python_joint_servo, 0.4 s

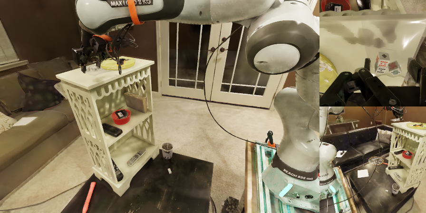R joints 49 34 -54 -72 22 121 11, 784 129 782, 46 -7 -88, 17 98 2, 62. Camera 254 561 963, 39 -76 -51, -90 -44 -3
arm.servo_j([0.861, 0.586, -0.947, -1.256, 0.391, 2.117, 0.188])
arm.gripper.move(0.062)

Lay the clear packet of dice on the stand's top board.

arm.servo_j([0.695, 0.740, -0.880, -1.015, 0.453, 2.050, 0.175])
arm.gripper.move(0.023)
